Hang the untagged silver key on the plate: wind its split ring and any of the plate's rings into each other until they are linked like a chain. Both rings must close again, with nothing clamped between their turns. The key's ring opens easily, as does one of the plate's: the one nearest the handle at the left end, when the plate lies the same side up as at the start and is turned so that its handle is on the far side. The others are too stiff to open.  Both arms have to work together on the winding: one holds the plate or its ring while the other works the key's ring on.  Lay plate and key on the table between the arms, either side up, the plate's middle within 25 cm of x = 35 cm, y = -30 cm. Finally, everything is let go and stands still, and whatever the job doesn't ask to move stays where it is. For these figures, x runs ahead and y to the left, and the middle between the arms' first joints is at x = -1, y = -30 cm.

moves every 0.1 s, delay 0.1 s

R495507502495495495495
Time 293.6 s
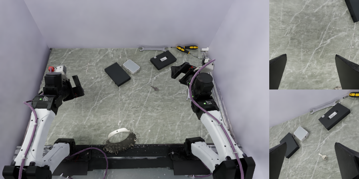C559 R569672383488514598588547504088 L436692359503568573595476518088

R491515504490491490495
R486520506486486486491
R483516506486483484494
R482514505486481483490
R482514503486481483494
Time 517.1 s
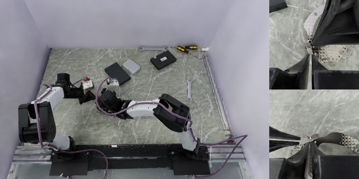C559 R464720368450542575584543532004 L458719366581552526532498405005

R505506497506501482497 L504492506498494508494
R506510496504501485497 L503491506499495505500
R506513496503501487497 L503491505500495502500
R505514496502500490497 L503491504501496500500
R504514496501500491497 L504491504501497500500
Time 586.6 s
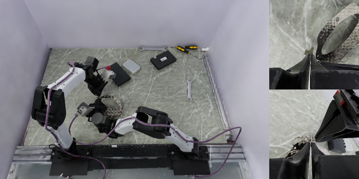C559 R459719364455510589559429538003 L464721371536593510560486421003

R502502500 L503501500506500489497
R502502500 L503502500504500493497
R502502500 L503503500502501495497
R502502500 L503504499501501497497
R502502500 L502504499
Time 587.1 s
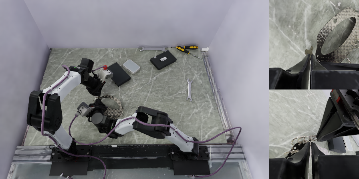C559 R459719364455511589559429538003 L464719371545588517559485421003

R502502500 L502504499
L501504499
L501503499
L500502499
hold
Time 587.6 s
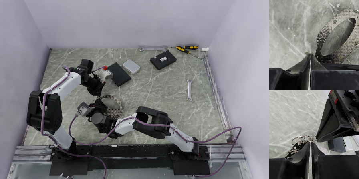C559 R459719364455511589559429538003 L464720371547587517559484421003

hold
hold
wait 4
L499500499501500499497
L499499498502499498497
L498499498503499496497
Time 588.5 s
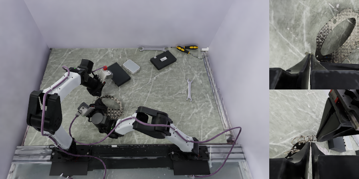C559 R459720364456511589559429538003 L464721371548586517558484420003

L499496499505499494497
L500496499505499494497
L500496499505500494497
L501497500503500496497
L502497500502500497497
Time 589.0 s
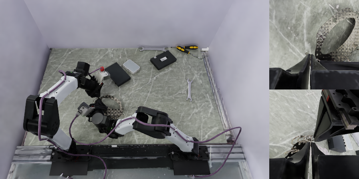C559 R459719364455511589559429538003 L463720370552583522559485421003

L502498500
L502498500
L501498499
L501498499
L501498499
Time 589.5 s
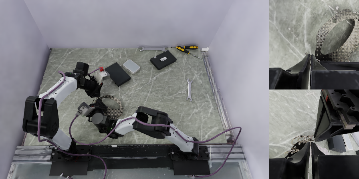C559 R459719364455510589560429538003 L463720370553581524559485420003

hold
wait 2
L501500499499500499514
L501500499499500499508
L501500499499500499507
L502500499
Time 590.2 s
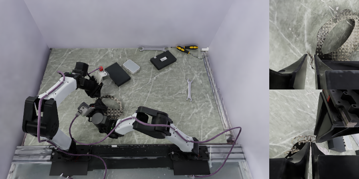C559 R460719364456511589559429538003 L463720371554581524559485421013

L502501499
L502501499
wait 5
L501501499497501504500
L502502499495501508500
L502502500492501513500
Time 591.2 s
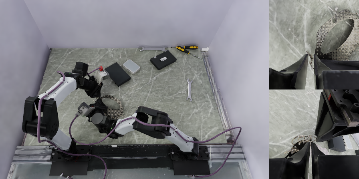C559 R460719364456511589559429538003 L463719370554581524558484420011

L501504501491502517500
L498507499488501521500
L494509497487500524500
L492510495486500526500
L490510493485500526500
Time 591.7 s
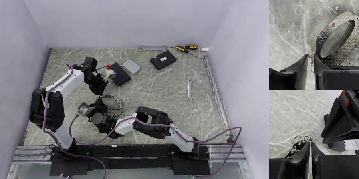C559 R460719364456511589559429538003 L467719373542590514557486419011

L488509492486500526500
L487508491486500526500
L487507491487500524500
L487505490488500522500
L487504490491500517500
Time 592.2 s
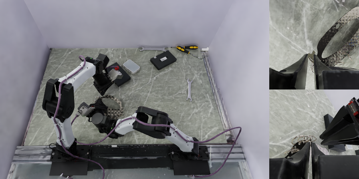C559 R460719364456511589559429538003 L468722373521598501557489419011

L487502491494499513500
L488500492496499510500
L491499495497499508500
L492500496498500507500
L493500496498500507500
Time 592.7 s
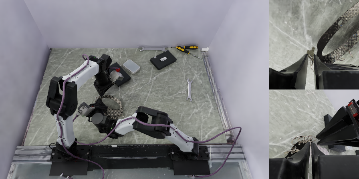C559 R460719364456511589559429538003 L466722372513599496558489419011

L495501497498500506500
L496501497498500504500
L498501499
hold
hold
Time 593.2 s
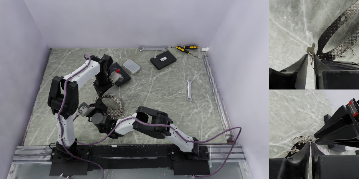C559 R460719364456511589559429538003 L465723371507600494558491419011

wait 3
L501502501
L502503500501500499495
L502504500501500500495
L502504501
L502504501
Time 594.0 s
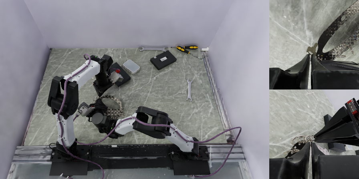C559 R460719364456511589559429538003 L464723371507600494559491419004

L502504501
L502504500
L502504500
L501504500
L500503499
L500503499
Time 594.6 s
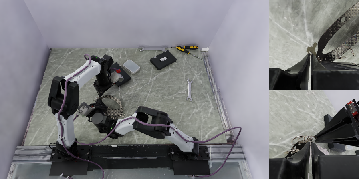C559 R460719364456511589559429538003 L465723371507600495558492419004

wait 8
L500500499
hold
L500500498
L500501499
L500501498
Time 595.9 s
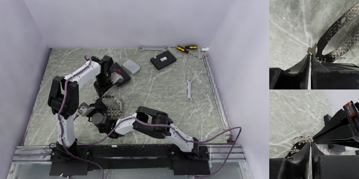C559 R459719364456511589559429538003 L465724371507600494558492419004

hold
L500500498500500499495
L501499499500500499495
L501498499
L501498499
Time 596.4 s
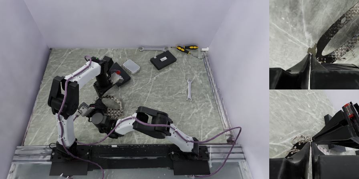C559 R459720364455511589558429539003 L464724370506600494559491419003

L501498500
L501498500
L501497500
L501497500
L501497500
L501497500
L501497500
L501497500
L501498500
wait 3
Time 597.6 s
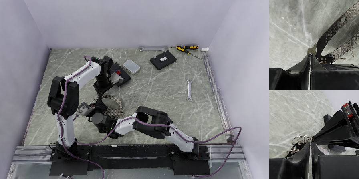C559 R460719364456510589560429538003 L465724370507600494558492419003

hold
L500499501501500498497
L499499501502499496497
L498498501504499494497
L499497501505499492497
L500497501505500491497
L500497502505500490497
L500497502506500490497
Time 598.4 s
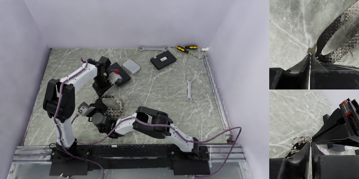C559 R460719364456510589560429537003 L465723370512599500559493420003

L500497502506500489497
L500497502506500490497
L500497503506501490497
L500499502505501491497
L501499502505501492497
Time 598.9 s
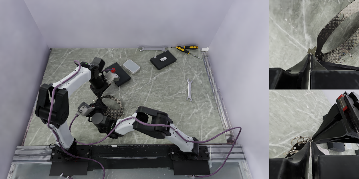C559 R460719364456510589560429537003 L464722370525597508559492420003

L501500502503501494497
L501500503502501496497
L501501503
L501501502
hold
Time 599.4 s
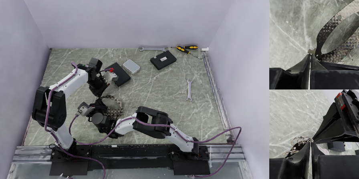C559 R460719364456510589560429538003 L464721370530595512559492419003

hold
hold
hold
L499502500
L498502500
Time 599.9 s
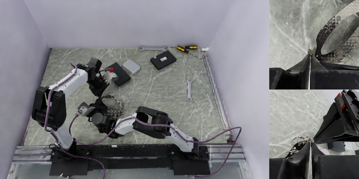C559 R460719364456510589560429538003 L465721370531594511558491419003

L498501500
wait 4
L499500501
L500500502
L501499502
L502499503
L503498503
L503498504
L503498504
L503498504
L502498504
L502498504
L502498504
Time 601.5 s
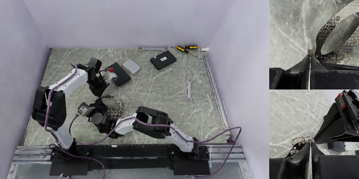C559 R459719364456511589559429538003 L465721370532594511558490419003

L501499503
hold
hold
hold
hold
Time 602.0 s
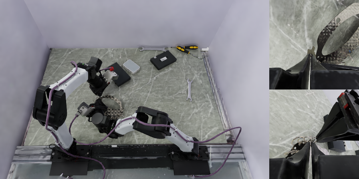C559 R459719364456511589559429538003 L465721371532594511558490419003

hold
hold
hold
hold
hold
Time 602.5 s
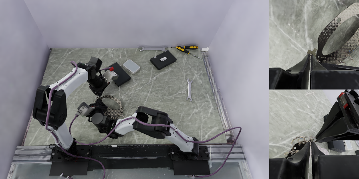C559 R459719364456511589559429538003 L465721371531594512559491420003

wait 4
L500500501
L501500503
L501500504
L502499505
L502499506
L502498507
L502498508
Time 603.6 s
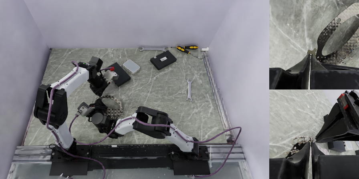C559 R459719364456511589559429538003 L465721371530595510559490420003

L502498509
L502498509
L502498509
L502498509503501499497
L502498509503501499497
